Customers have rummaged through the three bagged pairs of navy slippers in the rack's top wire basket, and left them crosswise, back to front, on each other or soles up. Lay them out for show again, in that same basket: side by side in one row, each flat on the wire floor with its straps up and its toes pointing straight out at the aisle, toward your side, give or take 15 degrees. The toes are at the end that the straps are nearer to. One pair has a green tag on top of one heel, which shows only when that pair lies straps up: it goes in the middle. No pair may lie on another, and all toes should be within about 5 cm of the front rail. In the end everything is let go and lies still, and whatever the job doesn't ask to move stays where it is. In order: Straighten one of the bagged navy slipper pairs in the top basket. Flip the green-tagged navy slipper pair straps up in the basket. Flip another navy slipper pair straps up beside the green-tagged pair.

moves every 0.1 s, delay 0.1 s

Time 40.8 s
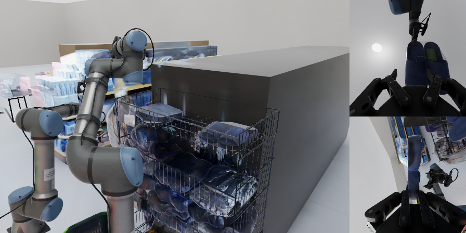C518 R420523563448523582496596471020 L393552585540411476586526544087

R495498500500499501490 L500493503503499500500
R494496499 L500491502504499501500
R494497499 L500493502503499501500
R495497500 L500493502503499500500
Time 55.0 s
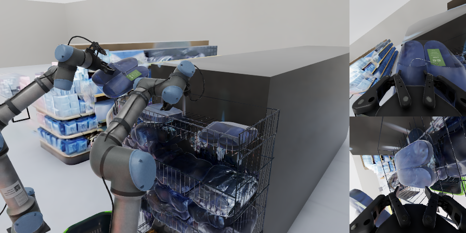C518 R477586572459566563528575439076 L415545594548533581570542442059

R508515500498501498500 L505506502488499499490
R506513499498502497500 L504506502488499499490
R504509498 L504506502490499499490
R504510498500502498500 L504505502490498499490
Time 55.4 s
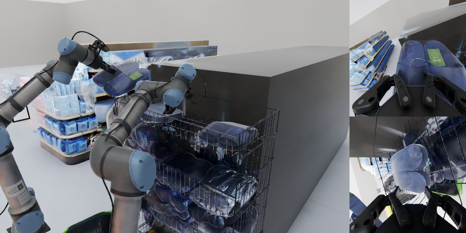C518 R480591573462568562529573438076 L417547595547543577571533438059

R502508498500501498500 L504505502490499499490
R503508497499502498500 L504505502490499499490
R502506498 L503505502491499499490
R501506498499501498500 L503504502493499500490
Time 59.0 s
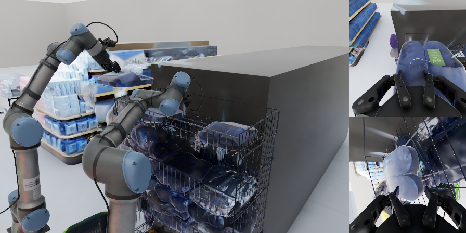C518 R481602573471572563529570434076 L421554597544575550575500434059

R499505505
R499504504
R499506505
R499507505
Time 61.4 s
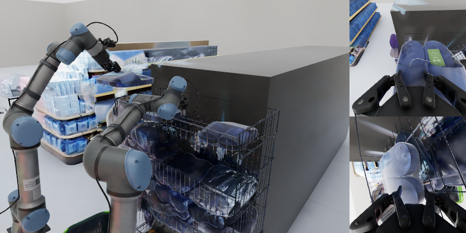C518 R478608580472572564529570434062 L421554597544575550575500434059

R501501501500500500460
R500503500499500500460
R501502500499500500460
R501503500499501500460
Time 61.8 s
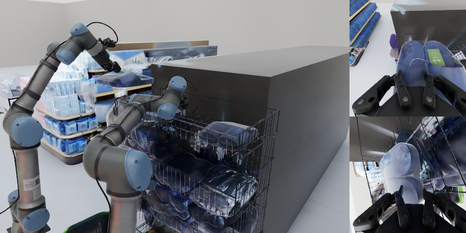C518 R478608580472572564529570435054 L421554597544575550575500434059

R501503500
R501503501
R501502500
R501502500
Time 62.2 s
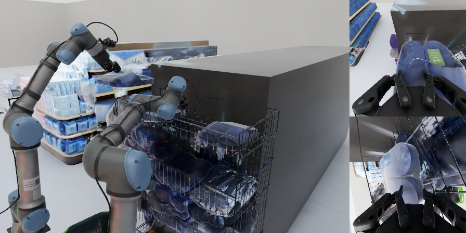C518 R478608580472572564529570434054 L421554597544575550575500434059

R501502500
R501502500
R501502500
R501502500
R501502500
R501502500
R501502500
R501502500
R501491500503500502490
R501480501507500503490
R502470501510500504490
R501468500510500504460
R502469500510500505460
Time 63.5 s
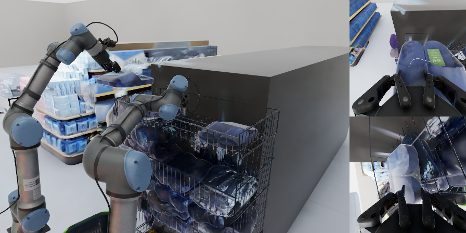C518 R478601580470565570526576441041 L421554597544575550575500434059

R501468500510500505461
R502468500510500504465
R501468500510500504469
R502468500510500504471
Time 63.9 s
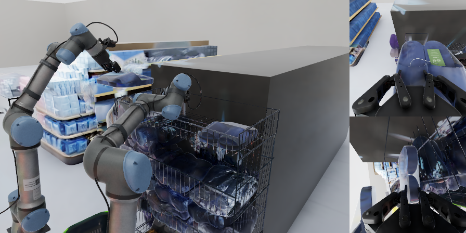C518 R478590580466554577522584451027 L421554597544575550575500434059

R501469500510500505474
R501480500506500503477
R501492500502500501480
R501499501500500500480
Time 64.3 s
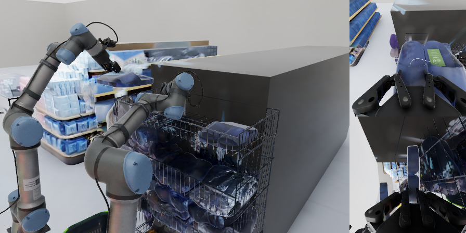C518 R479581580464544582518590459020 L421554597544575550575500434058

R501499501500501500480
hold
hold
R499498499
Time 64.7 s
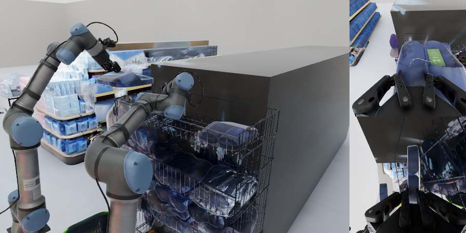C518 R479581581464545582517589459019 L421554597544575550575500434058

R499498499
hold
hold
hold
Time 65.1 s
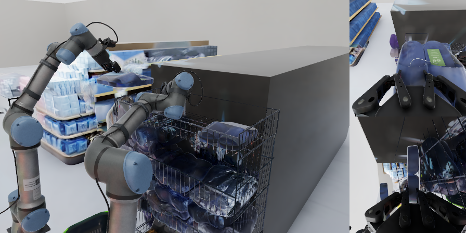C518 R479580580464545582517589459019 L421554597544575550575500434058

R504497496500501499490 L502500500
R508494493500503499490 L504501500501499499490
R511492489500505499490 L505501500
R511492489500505499490 L505502500
R511492489500505499490 L505500499
R512493490500505499490 L506501499
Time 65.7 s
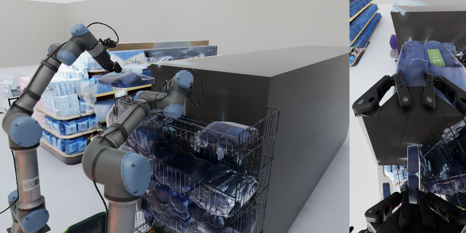C518 R482578577469545584517589458019 L422554597544574551576500435058

R512492489500505499490 L506501500
R510493491500504499490 L505501500
R509494491499504499490 L505501500
R510493491499504499490 L505501500500499500490
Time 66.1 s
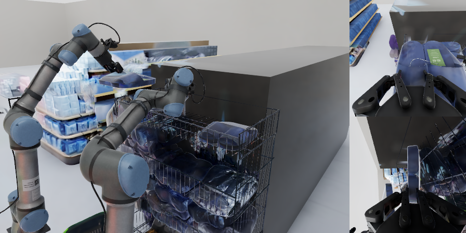C518 R485575574474545585516589457019 L424555597544574551576500435058

R511492489500505499490 L506501500
R512492489500505499490 L506501500
R511492489500505499490 L506502500500499499490
R512492489500505499490 L505502500
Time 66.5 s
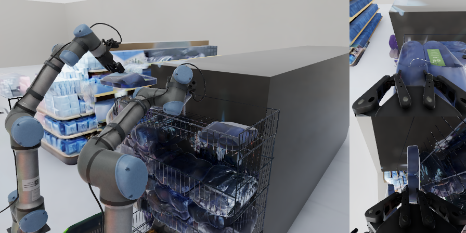C518 R489573570479546586514589456019 L426555597544574552576500435058

R511491489500505499490 L505502500
R509493490500504500490 L504500499
R509494491500504500490 L505500500
R510493490500504500490 L505501500
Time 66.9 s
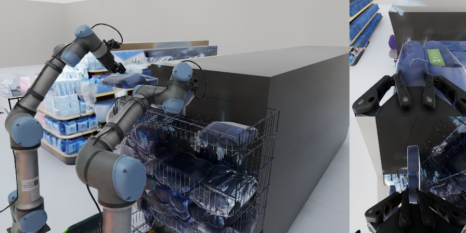C518 R493569566485546587512589455019 L427555596544573552577499436058

R511492489500505499490 L506502500501499500490
R511492489500505499490 L506502500
R510492489500505499490 L506502500
R511492489500504499490 L505502500
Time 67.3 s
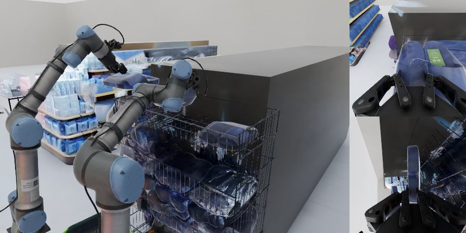C518 R496567563490546588511589455019 L429555596544573553577500437058

R511492489500504500490 L506501500
R510493491500504500490 L505501500
R509493491500504500490 L505501500
R509492490500504499490 L505502500500499499490
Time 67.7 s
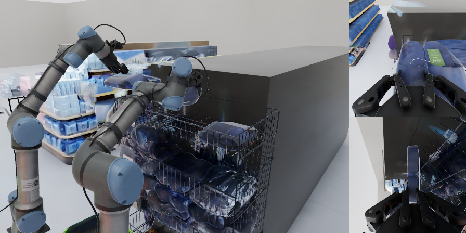C518 R499564560495546589509589454019 L431556596544573553577500437058

R510491489500504499490 L506501500
R511491489500505499490 L506501500
R511491489500505500490 L506501499
R511491489501505500490 L506502500
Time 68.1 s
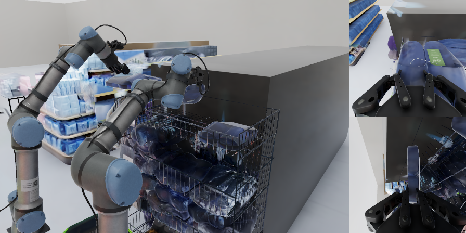C518 R503561556500546589507589454019 L432556596544572553578499437058

R510491489501504500490 L506502500501499500490
R509492491500504499490 L505501500
R509493491500504499490 L506501500
R509492490500504500490 L506501500
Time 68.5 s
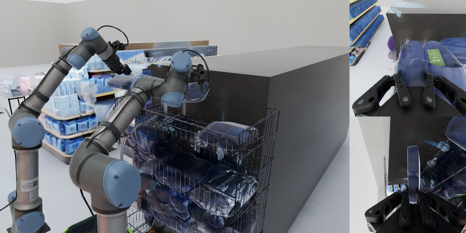C518 R506558552505545589505589454019 L434557596543572554579499438058

R509491489501504500490 L507502500
R510490489501504500490 L507502499
R510491490501504500490 L507501500501499499490
R510489490501504500490 L507501500
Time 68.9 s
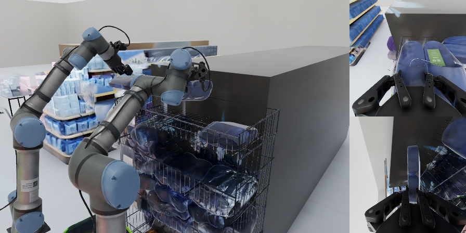C518 R509555549509545589504589455019 L436557596543572554579499438058

R510490490500504500490 L506502500
R509492491500504499490 L505501499
R509493492501503500490 L506502499
R508492492501503500490 L508502500
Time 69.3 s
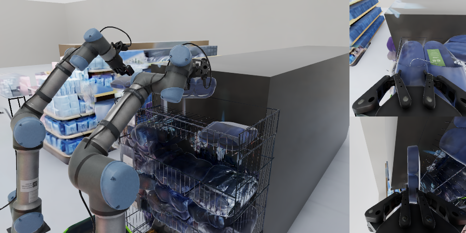C518 R512551546513544589502590455019 L438557596543571555579499439058

R508488491502503500490 L509502499
R508489491501504500490 L509502500501499499490
R509490491501504500490 L509501499
R509489491501504500490 L509502500
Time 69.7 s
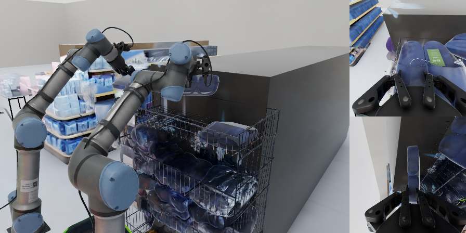C518 R515547542517542589500590457019 L441558595544570556579499439058

R509489491501503500490 L508501499
R508492493501503501490 L507503500
R506490495502502501490 L509502499
R504489497503501501490 L512503499501499500490
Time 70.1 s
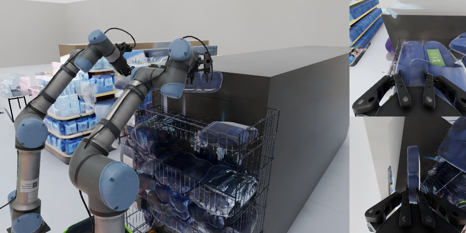C518 R517542539521541589498591459019 L443559595544570556580499440058

R503485496504501501490 L514503498
R503485496503501501490 L514504499
R503485496503501501490 L514503499500499499490
R504485497503501501490 L514503499
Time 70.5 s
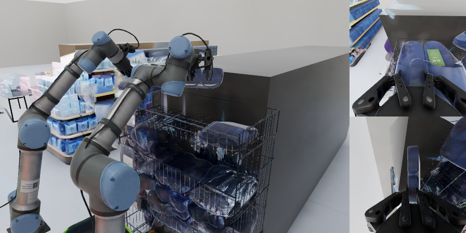C518 R518538538521537590497593463019 L447559595543570557580500440058

R504486497503501501490 L515503498501499499490
R503488498 L511503499
R500490501503499500490 L512503498501500499490
R498491505503498501490 L514503499501500499490
